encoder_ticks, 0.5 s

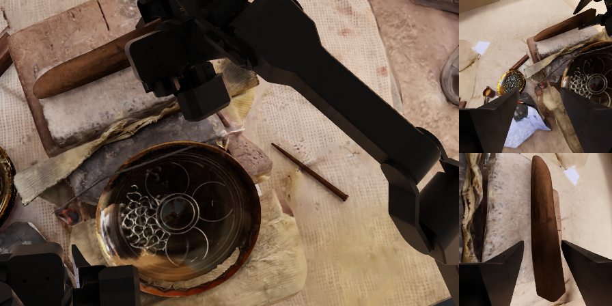R joints 25 125 129 -56 -12 -70, 492 36 359, 46 44 -77, 85 3 52, 49. L joints 8 55 66 -52 12 22, 277 231 419, 76 -11 -65, -27 -95 -15, 56. Camera 93 97 1193, 27 -11 -96, -38 -92 0
2331,3471,3510,1414,1909,1251,49,2138,2676,2793,1458,2186,2301,56

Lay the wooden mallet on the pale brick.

2319,3448,3522,1381,1901,1247,56,2138,2676,2793,1458,2186,2301,56
